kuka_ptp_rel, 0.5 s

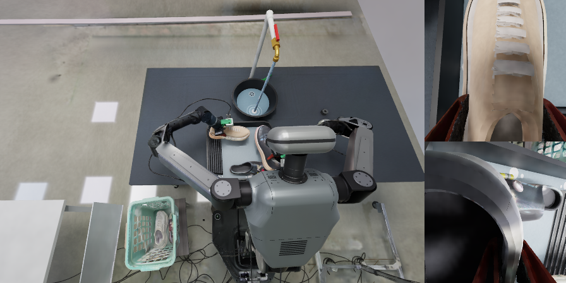R joints 21 141 -35 -17 -66 -82, 214 -56 148, -20 46 -86, -8 87 49, 10. L joints -26 129 -68 -4 56 36, 399 186 125, -3 -51 -86, -100 3 2, 54. Camera -67 288 1166, 36 -2 -93, -6 -100 0

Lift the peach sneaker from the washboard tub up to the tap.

R: GRIP(0.0)
L: PTP_REL {A1 -0.43, A2 -0.76, A3 -0.26, A4 -1.83, A5 -0.28, A6 2.11}
L: GRIP(15.0)
